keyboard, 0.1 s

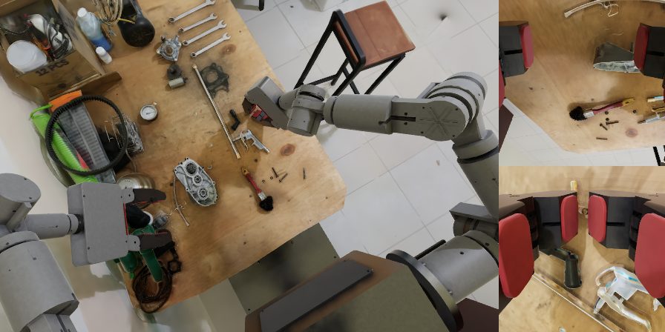R 20 1032 398, -29 92 25, 71 38 -59, 18. L -265 879 1, 33 94 5, -15 0 99, 106. Camera 1056, 1 98 18, 100 -1 0

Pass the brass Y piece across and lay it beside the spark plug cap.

R> d2 r3 s2 z20
